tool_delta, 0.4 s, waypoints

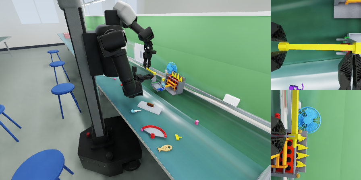R 168 504 1111, 92 0 40, 40 -3 -92, 3. L 121 479 1260, -1 100 -3, -92 -2 -40, 18. Camera 647, 0 51 86, 100 0 0

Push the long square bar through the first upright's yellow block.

R500500500500500500497 L507500500500500500485
